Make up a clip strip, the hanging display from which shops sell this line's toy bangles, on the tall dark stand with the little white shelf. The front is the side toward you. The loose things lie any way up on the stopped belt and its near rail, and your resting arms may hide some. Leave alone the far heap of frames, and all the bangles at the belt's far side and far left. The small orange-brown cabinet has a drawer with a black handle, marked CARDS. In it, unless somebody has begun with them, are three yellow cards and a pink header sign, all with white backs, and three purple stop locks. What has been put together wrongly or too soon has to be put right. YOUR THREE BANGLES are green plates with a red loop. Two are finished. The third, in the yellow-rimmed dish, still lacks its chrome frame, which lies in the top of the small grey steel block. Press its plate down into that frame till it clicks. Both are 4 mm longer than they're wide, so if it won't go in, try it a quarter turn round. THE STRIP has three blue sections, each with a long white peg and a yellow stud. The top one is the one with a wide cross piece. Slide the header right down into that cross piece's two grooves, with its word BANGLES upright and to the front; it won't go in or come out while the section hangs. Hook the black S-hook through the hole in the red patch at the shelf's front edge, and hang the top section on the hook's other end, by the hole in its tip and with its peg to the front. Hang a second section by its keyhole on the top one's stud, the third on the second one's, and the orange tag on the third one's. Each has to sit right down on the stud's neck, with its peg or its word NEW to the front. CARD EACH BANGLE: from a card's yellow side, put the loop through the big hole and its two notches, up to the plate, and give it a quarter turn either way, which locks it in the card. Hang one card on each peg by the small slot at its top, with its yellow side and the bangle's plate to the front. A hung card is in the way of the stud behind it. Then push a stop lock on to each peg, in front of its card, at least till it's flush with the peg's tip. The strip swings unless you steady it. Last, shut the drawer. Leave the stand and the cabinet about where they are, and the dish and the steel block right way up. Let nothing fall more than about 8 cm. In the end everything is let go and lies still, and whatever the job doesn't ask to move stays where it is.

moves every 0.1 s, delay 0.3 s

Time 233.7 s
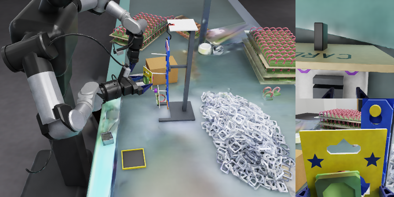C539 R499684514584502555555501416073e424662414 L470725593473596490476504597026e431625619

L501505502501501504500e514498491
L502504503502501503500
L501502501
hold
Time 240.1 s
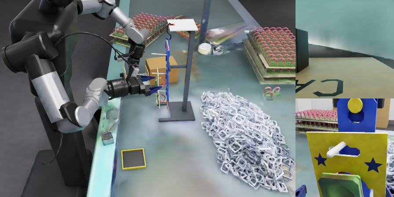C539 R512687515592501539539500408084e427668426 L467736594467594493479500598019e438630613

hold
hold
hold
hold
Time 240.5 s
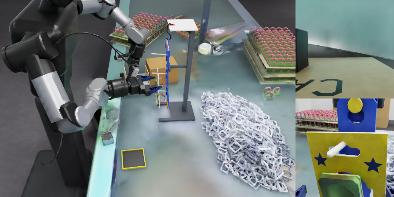C539 R512687515592501539539500408084e426668425 L467736594467594493479500598019e437629614

R487500494 L499486500
R474500488 L499472499499501499490
R469502484499499499500 L505470490495503494490
R470500484498498498500 L508476481491506489490
R484499482494495494500 L508481477489506487490
R498497481491492489500 L507483476488506486490
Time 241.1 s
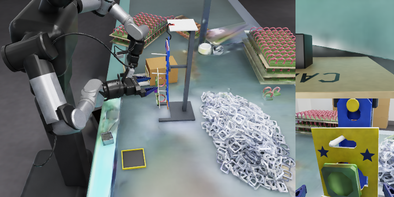C539 R503686511592500540540499408084e422667421 L468728593470595491481503598019e434624617

R506497481489492487500 L507483474488505486490
R507498484488492488500 L507483474489504486490
R508497487488491488460 L508482472488504486490
R508496489488491487460 L508482472488503486490
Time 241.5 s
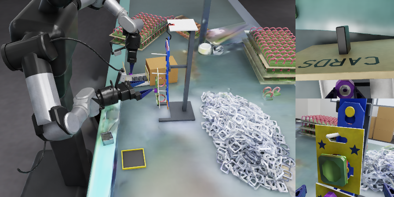C539 R500685503587492548547483413084e421662411 L472721583489597477492522597019e427617622

R508497490488491487460 L509481472489502485490
R509498491489491488465 L508480471489501486490
R506499494493496493478 L504488483493501492490
R506499496493496493492 L505489483493500492490
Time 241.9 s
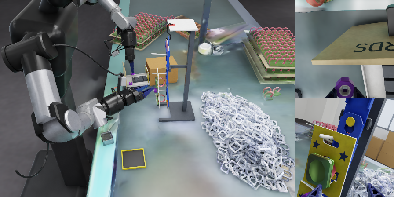C539 R503683499577485562553460425038e425655405 L476714571509592461503538592019e420612626

R506497496491492490500 L510483475490499488490
R507498494493495493500 L505488482493499492490
R506499496493496492500 L504488483493498493490
R505498498491493489500 L509482476489497489490
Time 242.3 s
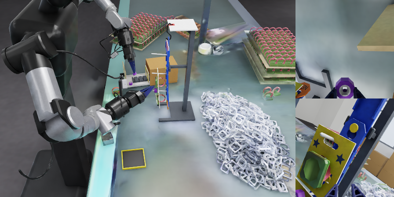C539 R505681498569483571553445435017e429650403 L480707562523583450510549586019e416611627

R507498495493495493500 L505487483492498493490
R507497496493495493500 L504489483492497493490
R507497498490492489500 L509482474488495489490
R507498496493496492500 L504489481492497494490
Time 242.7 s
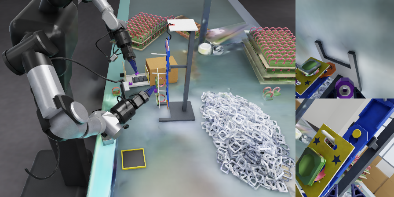C539 R507680496561482577550433445017e433646403 L482702554533574442513557581019e414611628

R507498497493496492500 L504489483492496495490
R506497500491492489500 L509484477488493492490
R510494499489492487500 L507484473485492493490
R510495500489492487500 L507484476485491493490
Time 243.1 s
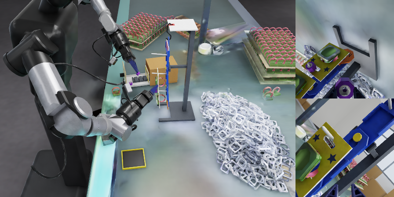C539 R508680497551484584545422457017e438642403 L486697546546561436516566574019e412616628

R509495502489491487500 L507485478485490495490
R509496504489492487500 L505486479485490496490
R509495507489492487500 L505487481485489497490e491534492
R509495509489491488500 L504489482485489499490e490536490
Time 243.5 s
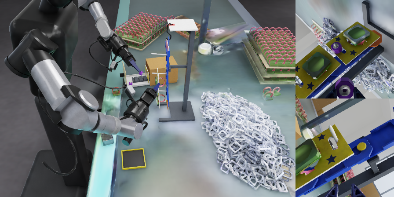C539 R511678497537489592533409476017e444637406 L490690536561541432515579560019e411625627

R509494511489491487500 L506488484484489499490
R509495512489491487500 L506489485485489499490
R506497507494495493500 L506490486485488501490
R503498501 L505491486485488502490
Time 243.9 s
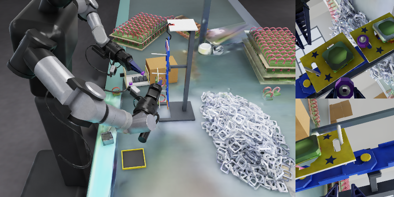C539 R514676501523499597517402495017e450633410 L492684528573523435509590542019e408639622

L504491486485488502490
L504491487485488502490
L504492488485489503490
L504493488486489504490
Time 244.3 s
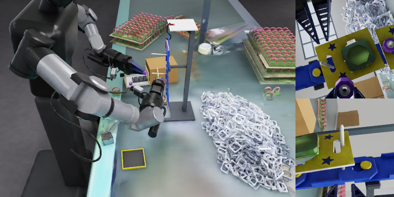C539 R516675503519503598510401501017e453631412 L495680522583510446503597523019e406653614

L502497493492494503490
L501497494493495503490
L503496495491493503490
L502495493491493503490
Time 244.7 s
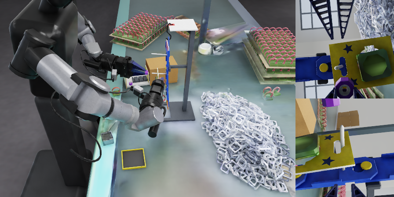C539 R516675503519503598511401501017e453631412 L496677518590505456497600504019e404664604

L501498497496496502490
L501499497496497502490
L502498496495496502490
L502497495494496502490
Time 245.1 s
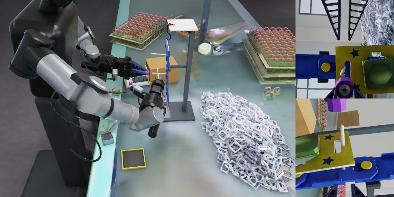C539 R516675503519503598511401501017e453631412 L497675516593504464493600494019e403669598

L501498496494496502490
L501498497494495502490
L501499498497497502490
hold
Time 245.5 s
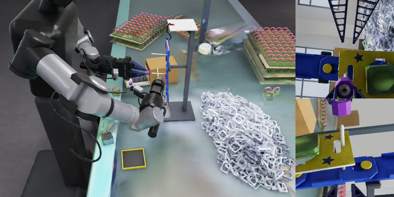C539 R516675503519503598511401501017e453631412 L498674514595503469492599485019e402672593

hold
hold
hold
R503500511
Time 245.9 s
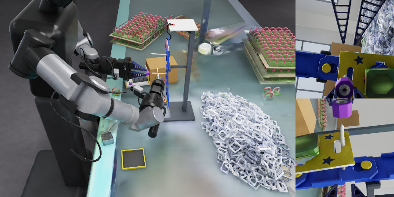C539 R516675503519503598511401501017e453631413 L498674513596504471490598482019e402673590

R504501520
R503500523501500499500
R503499512
R503499509
R503500510
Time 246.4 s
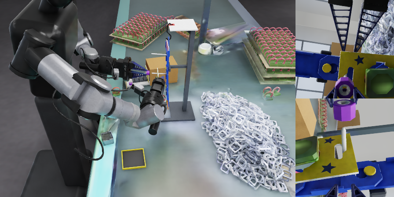C539 R517676509519503598511401501017e454632415 L498674513596504471490598482019e402673590

R502499512
R503498510
R502498506
R501499506
